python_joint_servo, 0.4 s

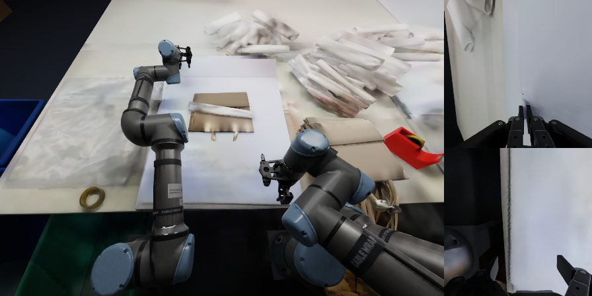R joints -50 -57 -145 -74 95 -50, 226 -236 99, -14 0 -99, 99 -2 -14, 88. L joints -85 -170 -17 -35 86 94, 1082 227 82, 74 0 -67, -67 2 -74, 8. Camera 74 -7 751, 47 -2 -88, -3 -100 1
right.servo_j([-0.881, -0.993, -2.535, -1.290, 1.657, -0.870])
right.gripper.move(0.088)
left.servo_j([-1.476, -2.973, -0.301, -0.610, 1.504, 1.646])
left.gripper.move(0.008)

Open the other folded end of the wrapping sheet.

left.servo_j([-1.478, -3.095, -0.139, -0.639, 1.507, 1.646])
left.gripper.move(0.000)
